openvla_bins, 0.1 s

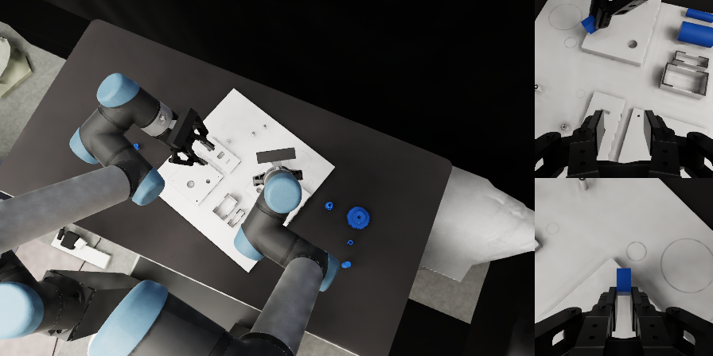R 24 -10 1107, -3 -15 99, 99 -14 1, 11. L -161 -63 1050, 53 41 74, -38 90 -22, 35. Camera 1130, 0 -24 -97

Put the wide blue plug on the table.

118 126 126 129 119 108 1 128 128 128 128 128 128 105
